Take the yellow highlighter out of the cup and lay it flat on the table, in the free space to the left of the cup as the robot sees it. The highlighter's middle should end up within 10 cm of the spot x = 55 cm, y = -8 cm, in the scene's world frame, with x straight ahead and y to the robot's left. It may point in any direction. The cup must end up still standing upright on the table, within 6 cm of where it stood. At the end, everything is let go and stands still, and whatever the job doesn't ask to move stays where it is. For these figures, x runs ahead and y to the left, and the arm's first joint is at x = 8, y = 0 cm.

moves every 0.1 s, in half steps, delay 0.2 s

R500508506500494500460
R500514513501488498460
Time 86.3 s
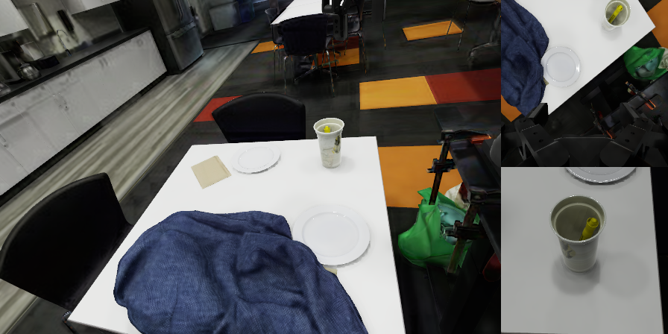C536 R544536374500600501583499556085

R498534527501470496460
R499548538501458493460
R497572558501438490472
R497584571502426489483
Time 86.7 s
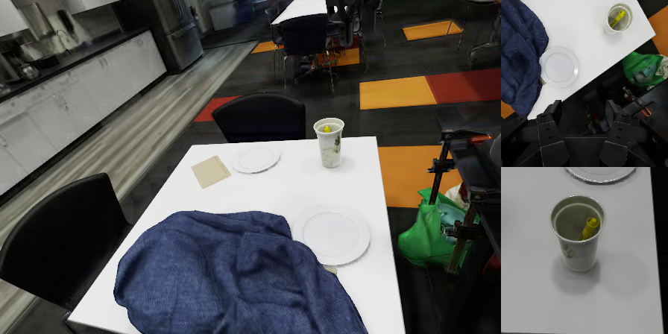C536 R543541378501600502573498568043

R497596582503414487500
R499596584503410487500
R499596584503406487500
R497594582503406487500
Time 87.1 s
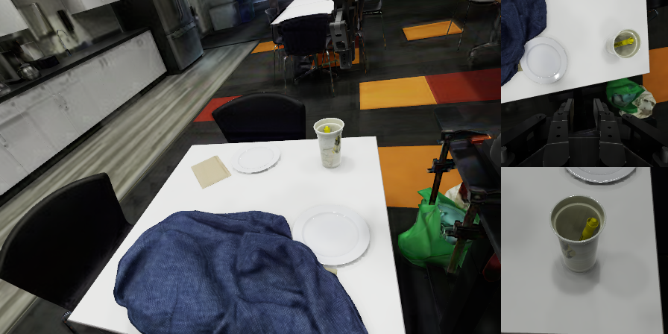C536 R542558393507600507525491597026

R497592580505404485500
R497590580505402485500
R498588575503400484500
R499586571503400484500
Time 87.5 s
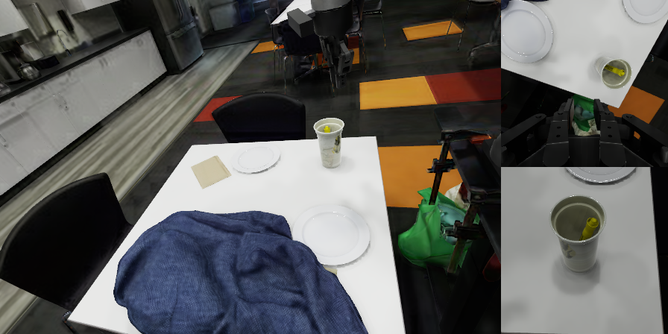C536 R541571406508599514472488595026

R500584564503398484500
R500584561503396484500
R501582551503398484500
R499580544503400484500
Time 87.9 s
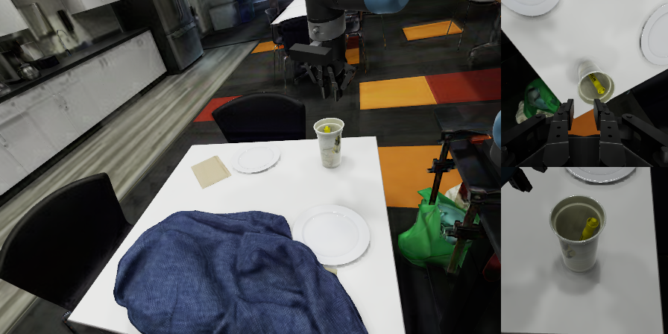C536 R540585419505597522419491559026

R501568530503416487500
R503558521502428489500
R503540508501454493500
R503530503500468494500
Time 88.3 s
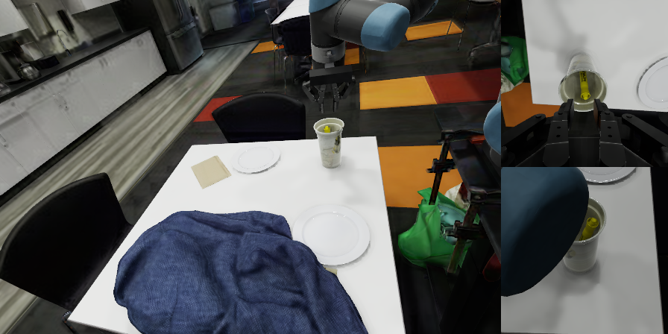C536 R539597426500597526400498507026

R503514500498488499500
R505510497
R505506497
R504504495
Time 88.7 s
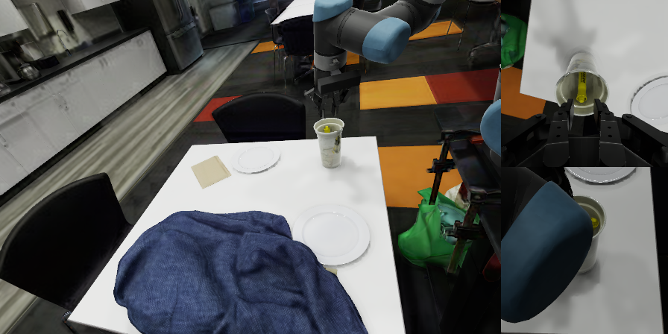C536 R539600427498596526400500493026

R503504497
R503504497
hold
hold
hold
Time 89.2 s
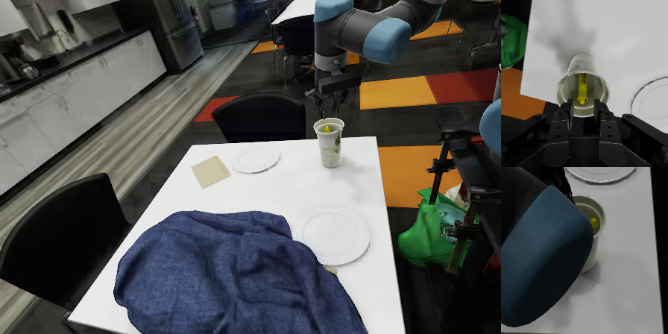C536 R540601426498597526400500493026

R502508501
R502516504
R501534514500504500500
R500546521500506500500
R499556526500506500500
R499558523
R500552518
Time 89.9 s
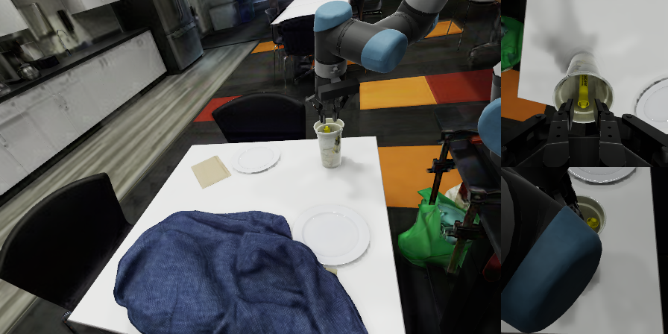C536 R540608429499597526400500496026

R498548514
R499534510
R498526509
R499514510500500500495
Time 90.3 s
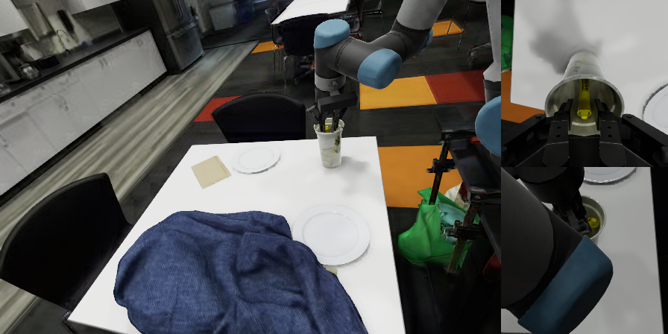C536 R540617432499597526400500496026

R500510513500500500495
R498504511500500500475
R498500509500500500479
R497500503500500500481
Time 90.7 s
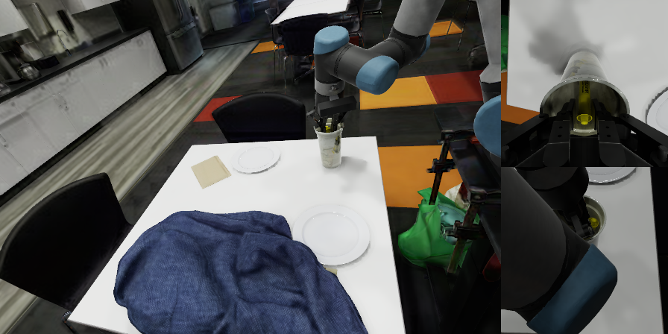C536 R540619433499597526400500496020

R499500502500500500483
R499500502500500500483
R499500502500500500483
R500490500
R498480499
R500454494
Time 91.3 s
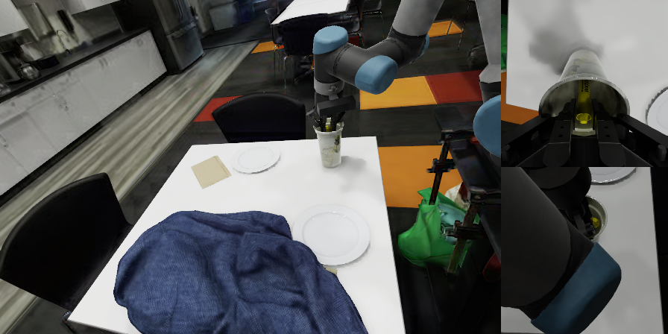C536 R540619434499597525400500497018

R499434492
R498398493
R498378496
R497360500
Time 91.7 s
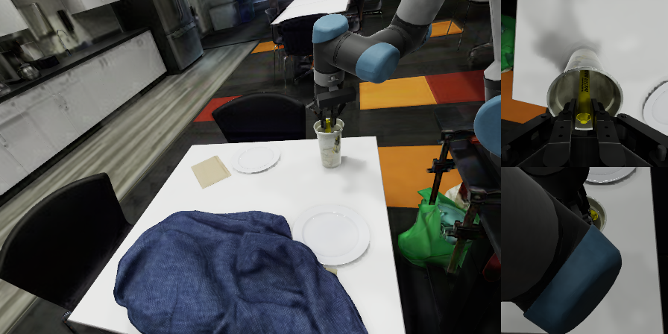C536 R540609432499597525400500497018

R497356500
R476370495485486490490
R455388488469472478490
R430442480449456467490
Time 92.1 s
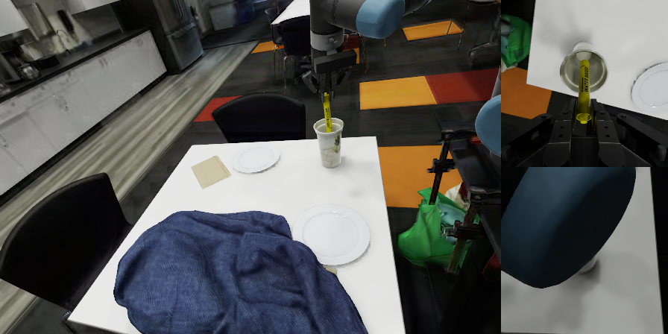C536 R539585432500597523400501496018

R424486474444450464490
R418536469439448463490
R421556466442448463490
R428580461445452466490
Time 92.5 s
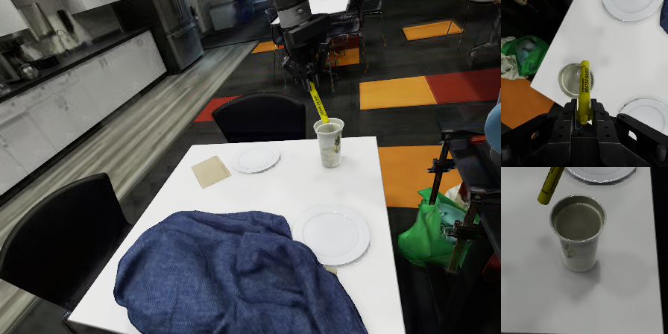C536 R527579428520598492408515464017

R433590458447454467490
R443600456451458468490
R447606454451458468490
R454614452455460472490
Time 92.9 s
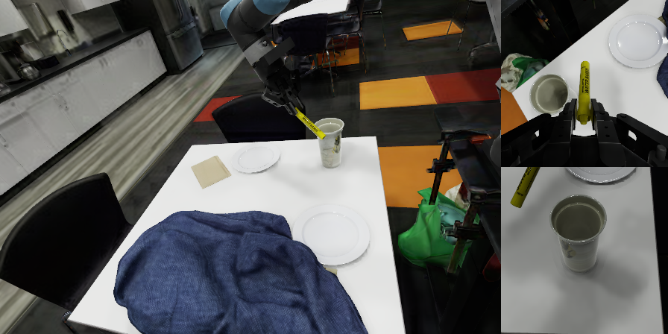C536 R515594421545584470426516434017

R457618452457462473490
R467620456463468476490
R472620460467472477490
R482606469476480485490
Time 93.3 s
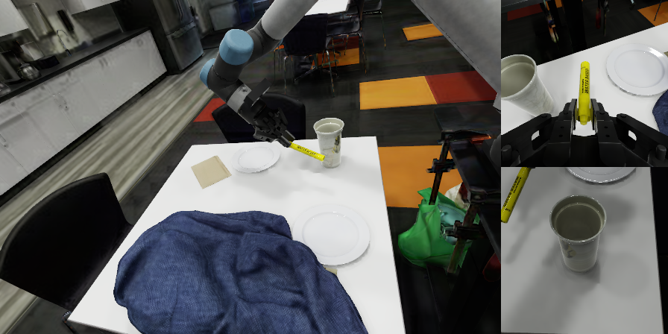C536 R507615413566565462446506416017

R487590475485484490490
R495560488493492496490
R495542493
R498518499
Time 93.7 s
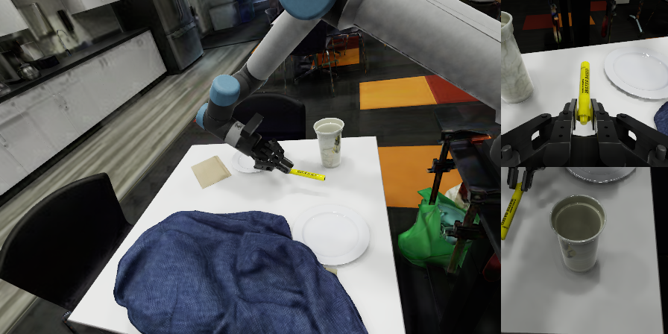C536 R505631408574556462455500411017

R498510499
hold
hold
hold
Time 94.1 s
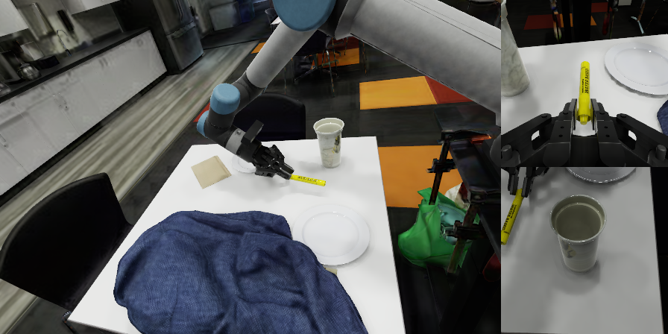C536 R504634408574555462455500411017

hold
R500504500
R500508500
R500520500500498497490
R503528500498496496490
R503534500498496496490
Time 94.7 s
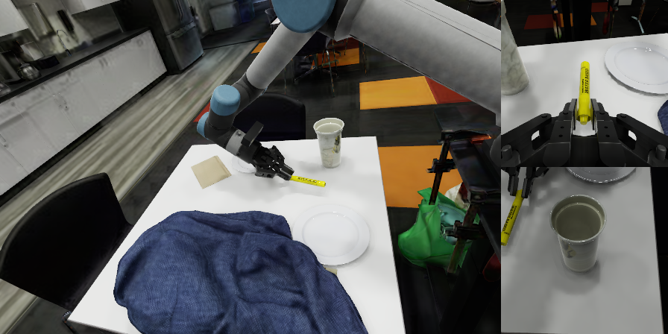C536 R504635408574555463455500411017

R503532500498496499490
R500526500
R500518500498496499490
R500508500
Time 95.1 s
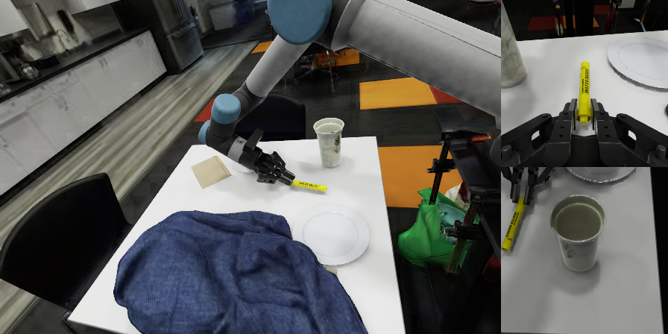C536 R505641408576554464457500410017

hold
hold
hold
R501500498500500500524
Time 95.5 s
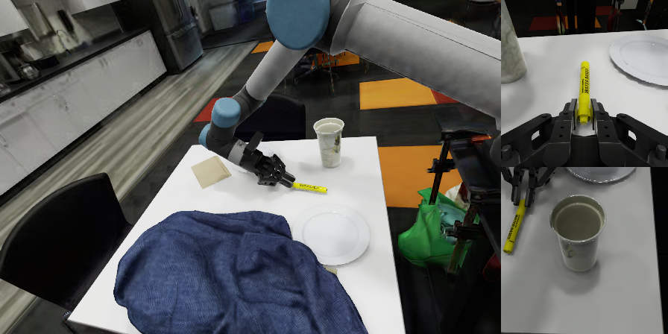C536 R505642408577553464458500409017

R501498498500500500524
R500492500500500500534
R499484502500500500525
R496462502502500501540
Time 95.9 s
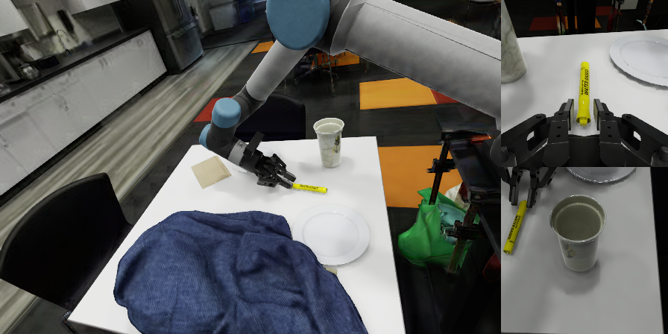C536 R505642408577553464458499409038

R492444503502500501536
R483420507502500501534
R478410510500500500521
R474414512502500501509
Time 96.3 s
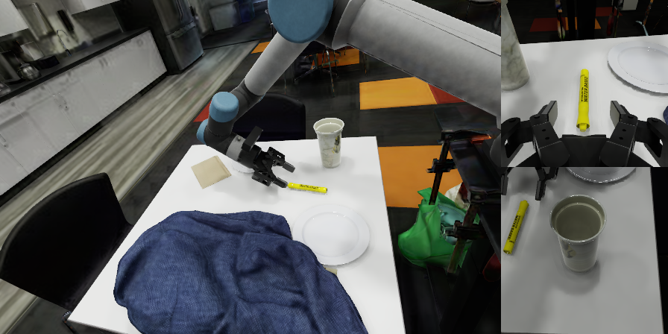C536 R504635408577553464458500409076

R474426512
R478448510
R485462508
R492480503
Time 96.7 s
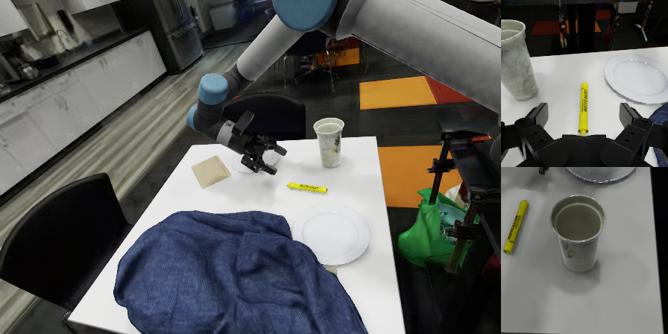C536 R500622410577553465459500409085

R495486503
R496490502
R496492502
R497492500
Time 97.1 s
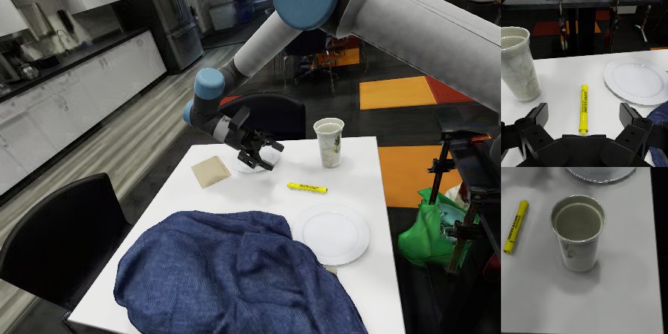C536 R499620411577553465459500409085

R497492500
R499494502
hold
hold
hold
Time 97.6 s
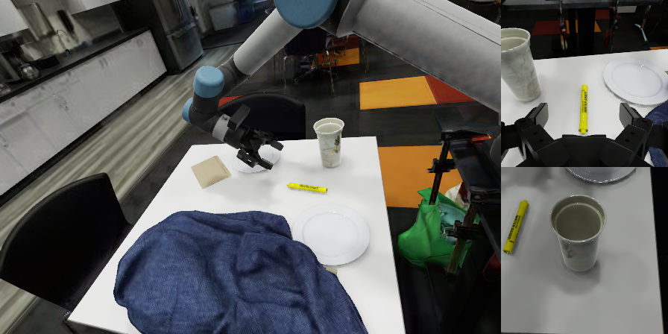C536 R499619411577553465459500409085

hold
hold
hold
hold
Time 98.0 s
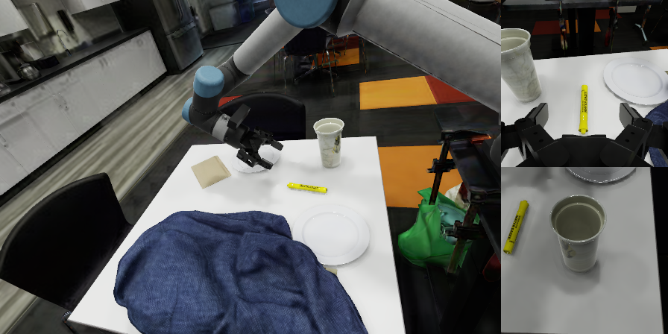C536 R499619411577553465459500409085

hold
hold
hold
hold
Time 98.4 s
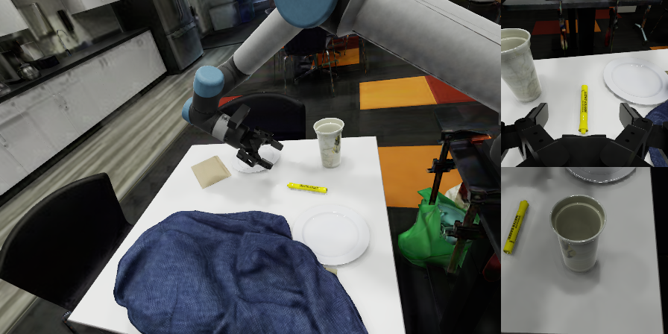C536 R499619411577553465459500409085

hold
hold
hold
hold
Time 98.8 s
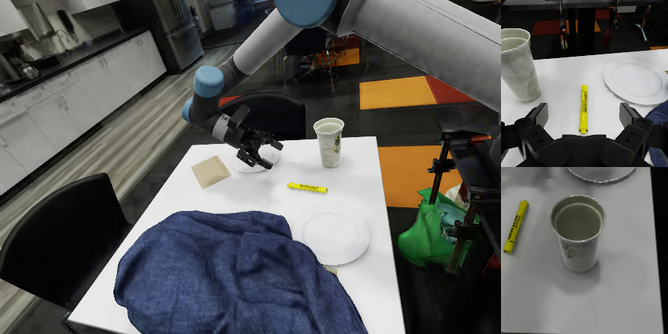C536 R499619411577553465459500409085

done
